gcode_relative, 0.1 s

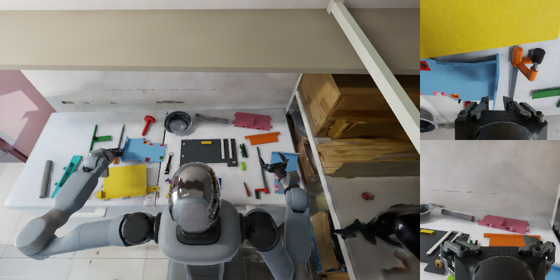R 419 -347 164, 93 23 -29, 24 -97 -1, 103. L 505 496 80, 71 2 -70, 3 100 6, 28. Camera -174 -43 1177, 56 1 -83, 1 -100 -1

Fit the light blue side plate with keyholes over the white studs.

T2 G91 G1 X-0.7 Y0.4 Z-0.3 A-0.1 B0.2 C-0.1 S26.2
